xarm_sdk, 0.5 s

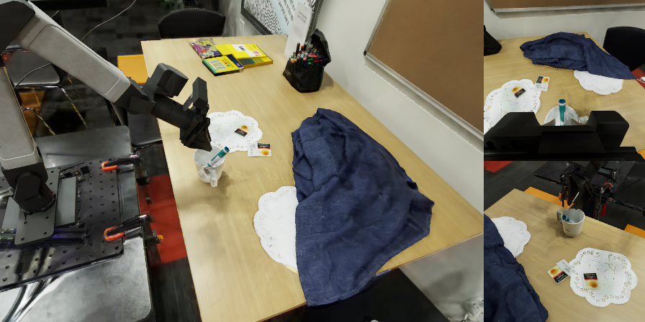R 415 51 139, 80 -20 -57, -24 -97 -1, 33. Camera 264 -476 650, 31 62 -72, 93 -37 9
arm.set_servo_cartesian([415.1, 51.0, 138.6, -179.3, -55.5, -14.5])
arm.set_gripper_position(382)

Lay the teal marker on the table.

arm.set_servo_cartesian([421.8, 53.7, 145.9, -179.7, -57.8, -13.5])
arm.set_gripper_position(385)
